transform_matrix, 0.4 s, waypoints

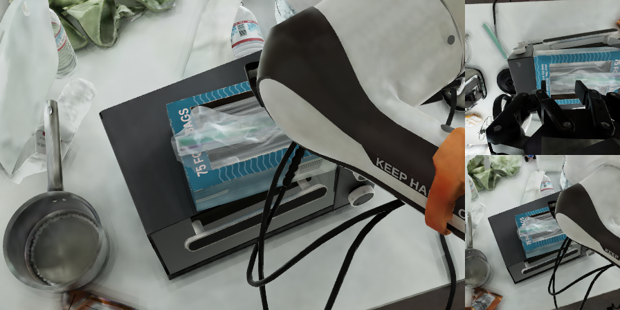R 520 214 360, 1 1 -100, 1 100 1, 51. Camera 224 365 996, 37 -8 -93, -26 -96 -2
matrix: -1.000 0.008 0.006 0.520 0.008 1.000 0.006 0.214 -0.006 0.006 -1.000 0.360; gripper: 0.051

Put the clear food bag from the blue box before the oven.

matrix: -1.000 0.008 0.002 0.529 0.008 1.000 -0.007 0.221 -0.002 -0.007 -1.000 0.359; gripper: 0.050
